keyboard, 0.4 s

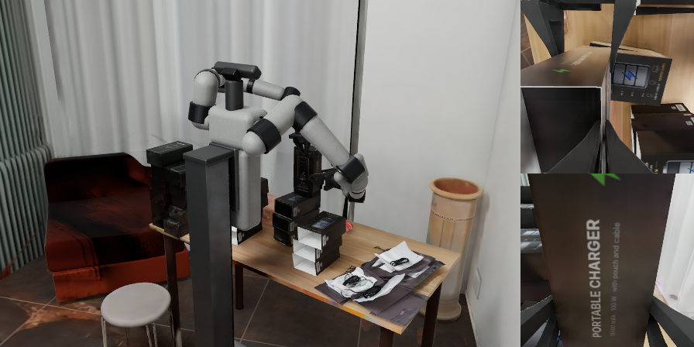R 228 689 1868, -75 0 66, 66 0 75, 63. L 180 596 1869, 13 99 -2, -64 7 -76, 3. Camera 969, 0 34 94, 100 0 0

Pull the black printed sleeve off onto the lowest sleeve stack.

R> x6 L> d1 r1 x3
